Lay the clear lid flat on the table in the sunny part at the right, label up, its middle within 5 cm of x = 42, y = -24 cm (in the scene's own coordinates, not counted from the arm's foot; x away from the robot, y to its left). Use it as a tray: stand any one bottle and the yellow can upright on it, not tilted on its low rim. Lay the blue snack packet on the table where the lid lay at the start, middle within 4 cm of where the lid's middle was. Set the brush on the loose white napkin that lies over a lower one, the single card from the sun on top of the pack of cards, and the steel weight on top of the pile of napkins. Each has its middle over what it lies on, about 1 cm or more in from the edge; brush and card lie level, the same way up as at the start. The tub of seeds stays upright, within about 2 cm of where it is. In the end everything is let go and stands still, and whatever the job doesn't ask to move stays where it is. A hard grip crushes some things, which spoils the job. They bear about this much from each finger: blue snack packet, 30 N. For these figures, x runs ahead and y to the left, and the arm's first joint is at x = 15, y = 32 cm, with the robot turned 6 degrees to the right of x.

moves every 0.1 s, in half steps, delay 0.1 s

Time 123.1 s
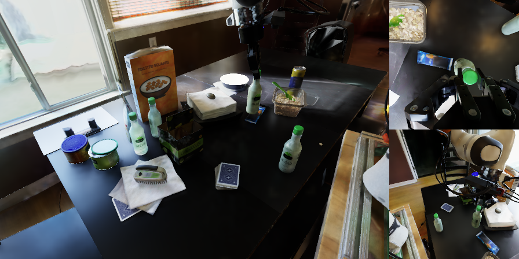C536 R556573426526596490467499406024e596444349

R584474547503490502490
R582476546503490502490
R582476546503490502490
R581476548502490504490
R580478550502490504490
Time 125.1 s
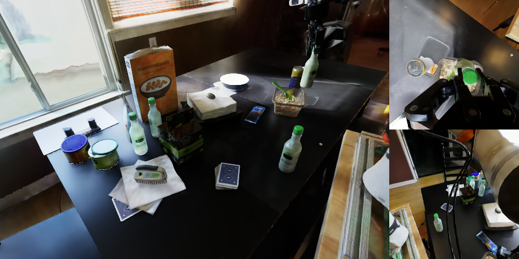C536 R618564459526596492478498402024e607446357

R574500581503490502490
R568508584503492502490
R565518588503492502490
R552536591503492502490
R540552591503492502490
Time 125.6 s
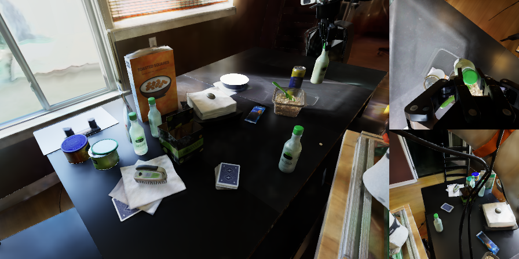C536 R634566470527596493482498402024e607451367

R520572581503492502490
R503586568505492503490
R493588552505494503490
R489580540505494503490
R492564532505496503490
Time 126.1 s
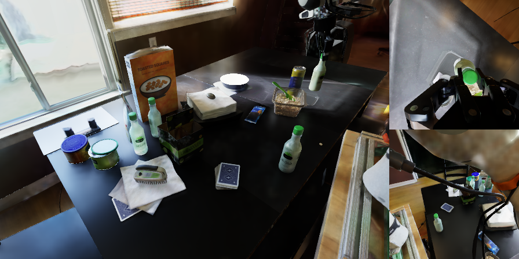C536 R638579476527596493484498401024e606458377

R494538532505496503490
R494526532505498503490
R492520532507498504490
R492520532507498504490
R491520530507498504490
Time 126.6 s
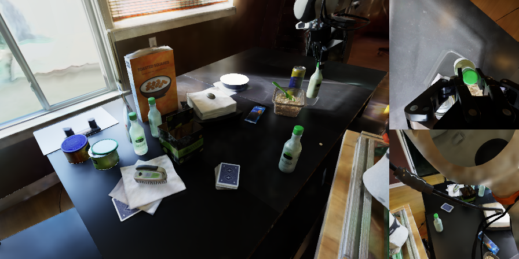C536 R637588477528596493485497401024e605462381

R491520530505498503490
R491520530505498503490
R491518530507498504490
R491518530507498504490
R492512528507498504490
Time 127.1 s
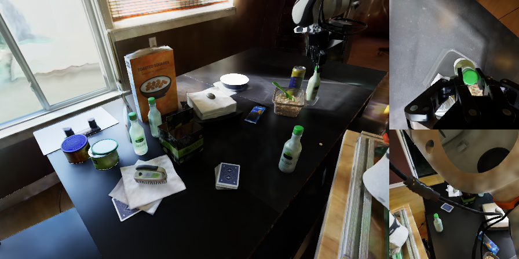C536 R637592478528596493485497401024e604464383

R493506526505498503490
R493502526505498503490
R493498526507500504490
R493498526507500504490
R493498526507500504490
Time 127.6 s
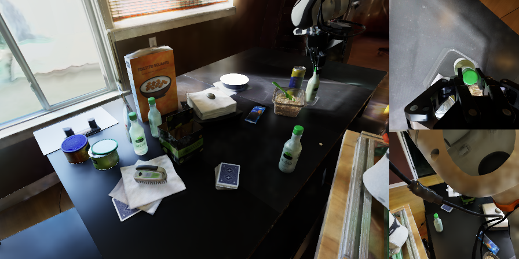C536 R637593478527596494485498401024e604465384

R496498521
R498500515
R499502506
hold
hold
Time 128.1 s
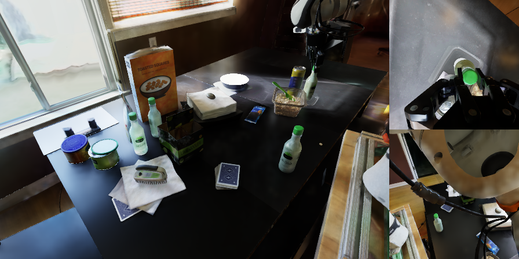C536 R636593481526596496485500401024e604466384

hold
hold
hold
R500498500500500500520
R500498500500500500520
R500498500500500500520
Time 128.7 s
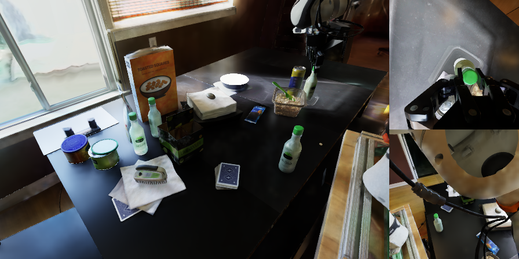C536 R636593481526596496486500401028e604466385

R499498497500500500512
R500500496
R501502494
R501502494
R500502493
R499502494
R499502494
R499502494
R499500494
hold
